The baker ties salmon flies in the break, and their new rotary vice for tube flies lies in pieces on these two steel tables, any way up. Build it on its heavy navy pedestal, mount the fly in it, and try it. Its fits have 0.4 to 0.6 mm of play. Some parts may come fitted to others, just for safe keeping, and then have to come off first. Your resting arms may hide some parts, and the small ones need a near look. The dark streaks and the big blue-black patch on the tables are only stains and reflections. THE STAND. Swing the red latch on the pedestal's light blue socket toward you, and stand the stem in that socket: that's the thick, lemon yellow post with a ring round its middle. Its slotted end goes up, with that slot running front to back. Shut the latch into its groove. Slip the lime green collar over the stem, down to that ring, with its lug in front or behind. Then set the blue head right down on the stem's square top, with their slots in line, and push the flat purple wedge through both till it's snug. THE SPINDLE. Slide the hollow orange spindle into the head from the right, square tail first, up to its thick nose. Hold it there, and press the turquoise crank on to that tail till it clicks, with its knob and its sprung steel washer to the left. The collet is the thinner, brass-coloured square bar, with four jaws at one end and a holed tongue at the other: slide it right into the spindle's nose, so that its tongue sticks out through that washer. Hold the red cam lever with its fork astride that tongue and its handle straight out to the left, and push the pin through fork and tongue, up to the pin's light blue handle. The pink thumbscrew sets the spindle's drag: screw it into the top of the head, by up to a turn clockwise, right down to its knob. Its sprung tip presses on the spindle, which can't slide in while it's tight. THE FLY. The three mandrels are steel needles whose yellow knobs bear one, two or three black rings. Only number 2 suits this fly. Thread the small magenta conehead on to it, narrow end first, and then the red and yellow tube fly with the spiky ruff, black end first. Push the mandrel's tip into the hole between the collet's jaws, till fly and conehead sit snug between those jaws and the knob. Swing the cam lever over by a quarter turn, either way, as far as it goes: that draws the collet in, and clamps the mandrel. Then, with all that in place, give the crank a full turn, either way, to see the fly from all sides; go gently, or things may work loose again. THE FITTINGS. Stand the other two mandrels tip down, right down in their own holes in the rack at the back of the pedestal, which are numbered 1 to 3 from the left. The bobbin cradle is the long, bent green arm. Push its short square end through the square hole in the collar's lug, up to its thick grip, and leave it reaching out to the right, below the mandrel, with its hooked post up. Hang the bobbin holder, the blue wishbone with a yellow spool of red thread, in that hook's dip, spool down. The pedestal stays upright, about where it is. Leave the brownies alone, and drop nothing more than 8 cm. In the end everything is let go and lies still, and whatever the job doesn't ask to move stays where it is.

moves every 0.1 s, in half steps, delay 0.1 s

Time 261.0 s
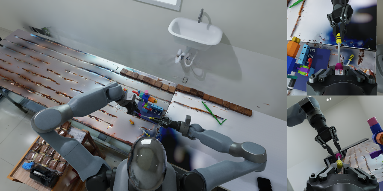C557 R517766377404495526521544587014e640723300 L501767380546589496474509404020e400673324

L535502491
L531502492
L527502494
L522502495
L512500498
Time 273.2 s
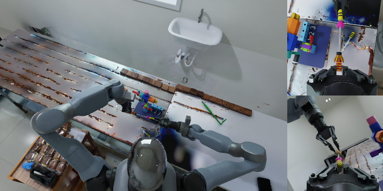C557 R517767377404495526521546586014e640723300 L485767384523597503475509404014e405666321

L508504497e521478493
L504502497
L504502499
L506502499
L506502499e516486496
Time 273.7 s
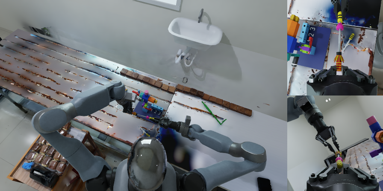C557 R517767377404495526521546586014e640723300 L486767384523597503475509403014e408663320

L508502499e518484496
hold
hold
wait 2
L514502498
L529502494
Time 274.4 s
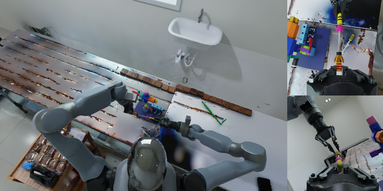C557 R517767377404495526521546586014e640723300 L488768383523597503475508403014e411661320

L539502491
L537502489
L521502493e526484498
L520502495e530480496
L522502495
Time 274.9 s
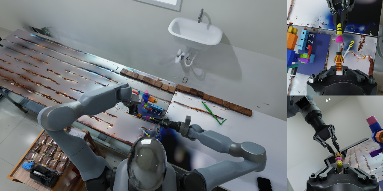C557 R517767377404495526521546586014e640723300 L495768381523597502475508403014e416659321

L523502495
L514500498
L512500498
L512502498e523484493
L514502498e527482492
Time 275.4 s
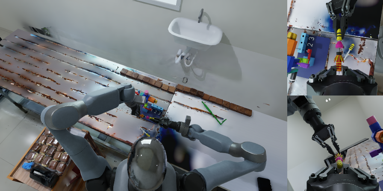C557 R517767377404495526521546586014e640723300 L499769380523597502475508403014e419657322

L510500499
L508498499
L510500499
L512500498
L508500499e513492494
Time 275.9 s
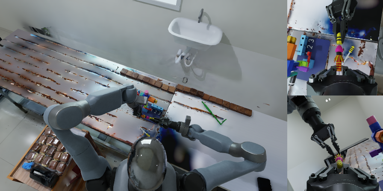C557 R517767377404495526521546586014e640723300 L502769379523597503475509403014e424655321

Le511492494
hold
hold
hold
L500500502502500500514
L500500502502500500512
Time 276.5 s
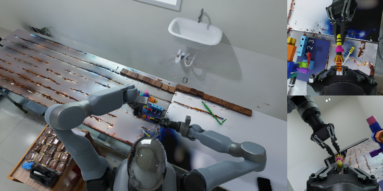C557 R517767377404495526521546586014e640723300 L502769379523597503475509404014e425654320

L500500500500500500510
hold
hold
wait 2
L494470497
L485442496
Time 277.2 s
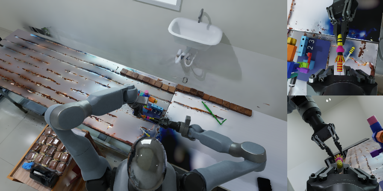C557 R517767376404494526521546586014e640723300 L502768379523597502475508404024e425654320

L491450505
R521500509498504498490 L490470516501508492505
R541500519496506499490 L486478518500516486505
R552498525498508498490 L482488533501518478500
R552500525498510498490 L485498536500522474500
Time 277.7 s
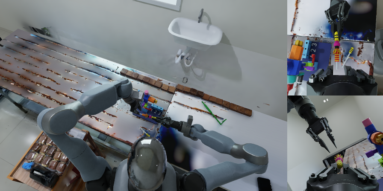C557 R522766378404496529523547585014e641723297 L500758381531595501468511406028e418655317

R554498523498510498490 L481506541500522472500
R553500521496508499490 L484504545504522471500
R554498523498508498490 L482506547504520471500
R552498525498508498490 L480506547504518469500
R552498525498510498490 L479506551508516469500
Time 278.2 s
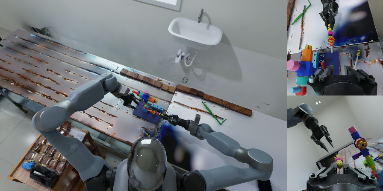C557 R535766384407498536530549582014e643722290 L496759391554584494453524415029e405668323

R554498525498510498490 L479506553510516468500
R554498523498508500490 L480506557510512468500
R554498523498508500490 L475508564512510468500
R552500523496510499490 L471508571516506470500e463582525
R550498523498510498490 L470508575518502471500e465588523
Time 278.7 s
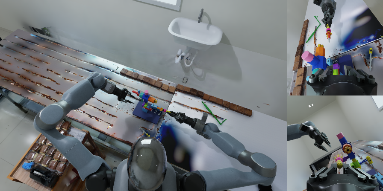C557 R547766389410500543537550578014e644722285 L491759404575566493452546425029e396683330

R532498516 L481504551511500480500
R517498510 L484506545511496488500
R509498507 L486502546515496490500
R509498507498502500490 L480508545511494490500e480552505
R507498505 L483506537509494493500e478556503
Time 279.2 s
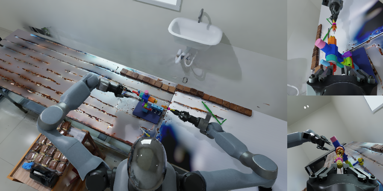C557 R553766393411501546540551576014e644722283 L487760417584554501461561432029e392696334

R506496503 L488504530507496493500
R504496501 L495502519505498495500
R501498504 L498506516
R497498505 L502506514504498499500e492532503
R495498505 L504506514e490538501
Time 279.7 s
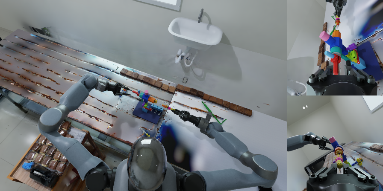C557 R554766394411501546540551576014e644722283 L485762424586551506465567434029e389704334

R495498505 L501506510
R497500505 L501506510502498500500
R497500505 L501506510
R497500505 L503506508502498500500e494524501
R497500505 L503506508e494530501
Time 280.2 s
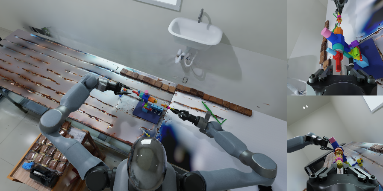C557 R553766394411501546540551576014e644722284 L485762426586550508466568435029e388708335

L501502504
hold
hold
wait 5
R494500503498502500490
R491500505
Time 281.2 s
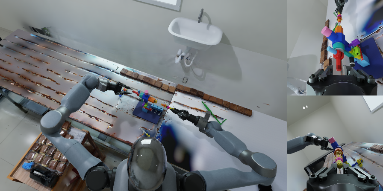C557 R552766395412501547541551575014e644722285 L486763427586550509467568435029e388711335

R486498502498502500490
R490498501
R492498499
R494498501
R492498501
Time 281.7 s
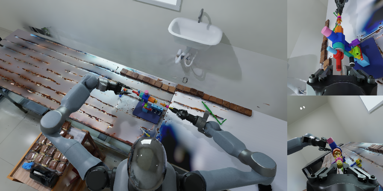C557 R551766396413502549542552574014e644722286 L486763427586550509467568435029e388711335

R492498501
R492498501
R490498499
R490500499
R492500497
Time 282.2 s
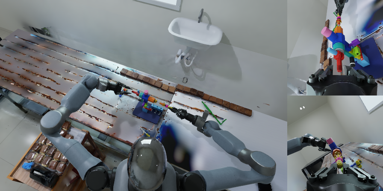C557 R550766397413502549542552574014e643721287 L486763427586550509467568435029e388711335

R494500497
R495500497
R495500497
R495500497
R495500497
R495500497
R495500497
R495500497
R496500499
R496500499
R498500498
hold
R496500499
R496500499
R498500498
R504496497500496498490
R508492497499492496490
R506490503499496496490
R507494509
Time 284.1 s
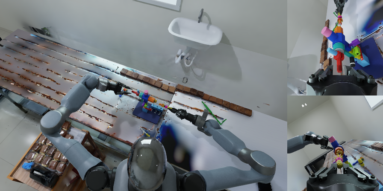C557 R549766396411503545540552575014e643721287 L486763427586550509467568435029e388711335

R503498508
R499498506
R497498506
R495500507
R497500505
